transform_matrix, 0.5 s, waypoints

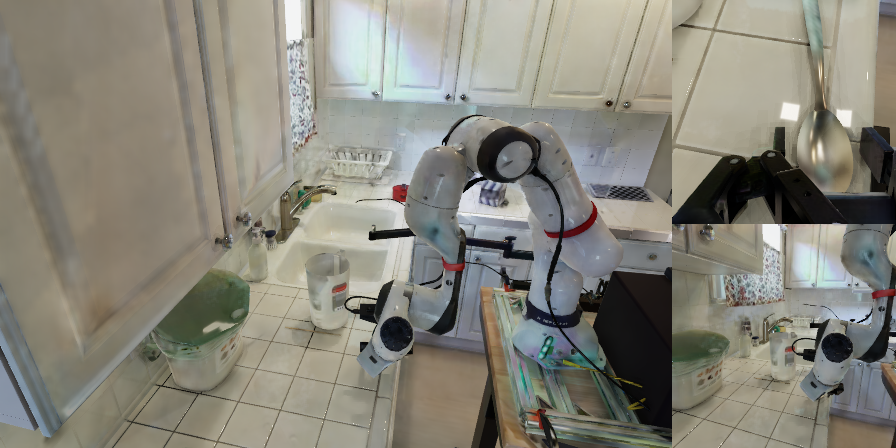R 412 34 16, 10 -64 -76, -99 -14 0, 59. Camera 375 924 856, 17 -88 -44, -98 -19 0
matrix: 0.107 -0.990 0.095 0.412 -0.755 -0.143 -0.639 0.034 0.646 -0.004 -0.763 0.016; gripper: 0.059

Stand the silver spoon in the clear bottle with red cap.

matrix: 0.119 -0.988 0.094 0.411 -0.754 -0.152 -0.639 0.034 0.646 0.005 -0.764 0.015; gripper: 0.000
